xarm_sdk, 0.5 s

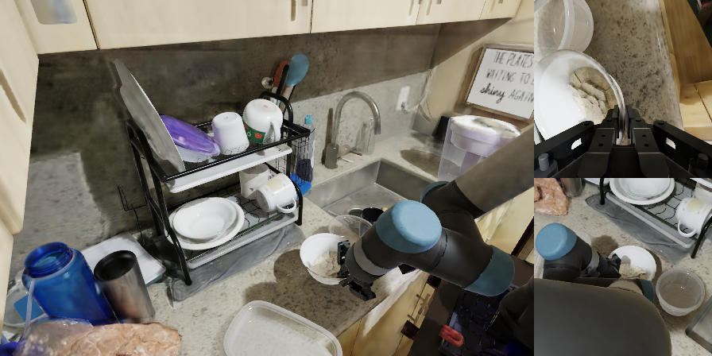R 324 270 100, 38 -15 -91, -86 31 -41, 8. Camera 104 673 637, 66 -53 -53, -63 -78 -1
arm.set_servo_cartesian([323.8, 270.2, 100.0, -155.8, -0.7, -110.3])
arm.set_gripper_position(78)

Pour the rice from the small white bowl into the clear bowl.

arm.set_servo_cartesian([330.6, 280.8, 128.6, -155.5, 0.0, -119.9])
arm.set_gripper_position(0)
